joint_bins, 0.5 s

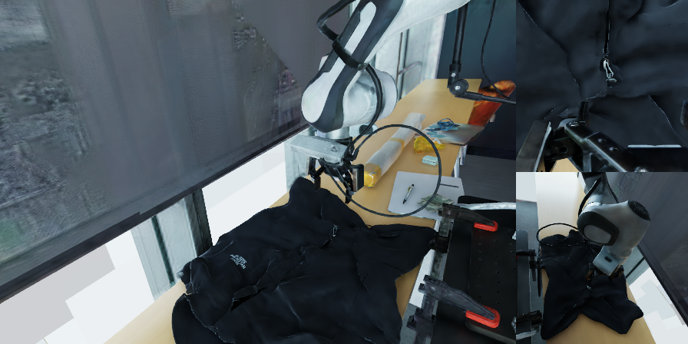R joints 31 42 -34 -114 41 147 67, 601 -42 128, 4 -1 -100, 99 -13 4, 87. Camera 328 571 511, 58 -70 -41, -79 -61 -9

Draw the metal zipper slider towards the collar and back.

125 128 131 128 125 129 129 255
